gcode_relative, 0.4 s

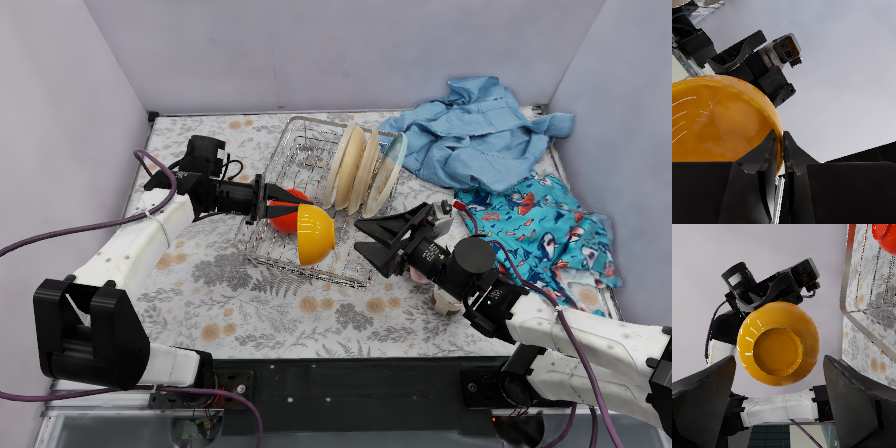R 217 -12 241, 67 74 0, -1 0 -100, 74. L 262 90 262, 7 -93 -36, 87 -12 48, 5. Camera -128 22 849, 52 2 -86, 0 -100 -2

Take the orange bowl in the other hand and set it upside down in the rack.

T1 G91 G1 X0.4 Y5.0 Z1.6 A0.1 B-0.1 C0.0 S73.7
T2 G91 G1 X1.9 Y-0.1 Z0.1 A0.3 B-0.5 C0.1 S0.0
